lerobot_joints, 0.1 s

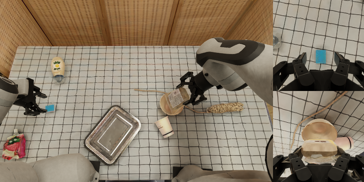R joints 11 -3 -16 -151 35 125 -9, 356 -185 130, -22 50 -84, -92 -39 0, 68. L joints 18 -3 23 -158 -28 144 95, 289 447 85, 9 -31 -95, -97 -26 0, 62. Camera 62 5 866, 38 2 -93, 7 -100 1
{"right_j1.pos": 10.7, "right_j2.pos": -2.9, "right_j3.pos": -15.5, "right_j4.pos": -150.6, "right_j5.pos": 35.2, "right_j6.pos": 125.2, "right_j7.pos": -8.8, "right_grip.pos": 80, "left_j1.pos": 18.1, "left_j2.pos": -2.7, "left_j3.pos": 23.1, "left_j4.pos": -157.9, "left_j5.pos": -27.6, "left_j6.pos": 143.9, "left_j7.pos": 95.0, "left_grip.pos": 73}

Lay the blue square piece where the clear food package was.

{"right_j1.pos": 10.8, "right_j2.pos": -3.1, "right_j3.pos": -15.4, "right_j4.pos": -150.5, "right_j5.pos": 35.2, "right_j6.pos": 125.1, "right_j7.pos": -8.3, "right_grip.pos": 80, "left_j1.pos": 18.0, "left_j2.pos": 0.2, "left_j3.pos": 23.3, "left_j4.pos": -157.2, "left_j5.pos": -29.6, "left_j6.pos": 145.4, "left_j7.pos": 98.0, "left_grip.pos": 73}
